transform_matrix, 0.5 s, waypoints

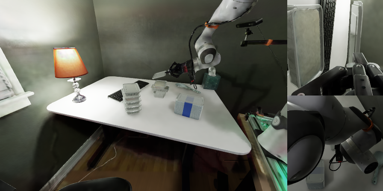R 571 -298 194, 90 26 -34, 33 9 94, 2. Camera 323 506 414, 43 -78 -45, -87 -48 0
matrix: -0.273 0.327 0.905 0.571 0.962 0.087 0.259 -0.298 0.006 0.941 -0.338 0.194; gripper: 0.002

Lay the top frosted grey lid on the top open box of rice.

matrix: -0.255 0.130 0.958 0.560 0.967 0.035 0.253 -0.306 0.000 0.991 -0.135 0.141; gripper: 0.000
